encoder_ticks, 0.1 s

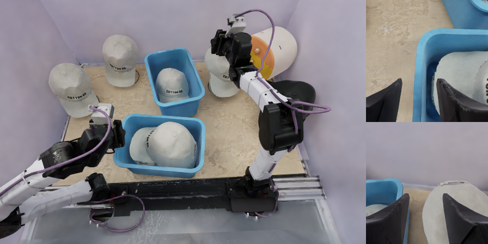R joints 10 98 79 18 -2 7, 545 -194 324, 98 21 -4, 21 -97 -13, 46. L joints -58 35 47 -52 -44 -31, 181 209 237, 88 -12 -47, -12 -99 2, 46. Camera -171 -28 893, 50 -1 -87, -4 -100 -1
2166,3167,2950,2253,2021,2129,46,1383,2446,2587,1460,1548,1694,46

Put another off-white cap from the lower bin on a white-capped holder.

2239,3203,3030,2126,2121,2099,46,1383,2446,2587,1460,1548,1694,46
